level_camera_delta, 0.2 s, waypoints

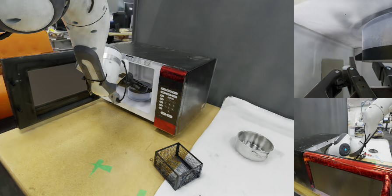R 27 342 815, 78 47 42, -48 1 88, 35. Camera 458, 4 43 90, 100 -8 0

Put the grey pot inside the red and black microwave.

R485479482500500500518
